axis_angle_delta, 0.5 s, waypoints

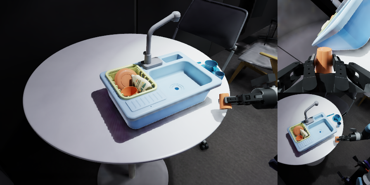R 500 -75 64, 54 84 -1, 52 -35 -78, 34. Camera 314 459 507, 60 -46 -65, -61 -79 1

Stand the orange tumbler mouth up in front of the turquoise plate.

position: 1.5 -6.0 -0.3; rotation: 0.56 0.83 -0.01 60.9; gripper: 0.0
